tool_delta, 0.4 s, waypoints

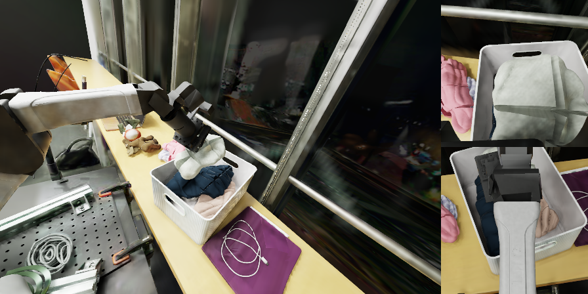R -39 311 489, 44 67 60, 80 1 -60, 51. Camera 566, 11 49 87, 98 -21 0

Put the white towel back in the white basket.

R505558504500504498460
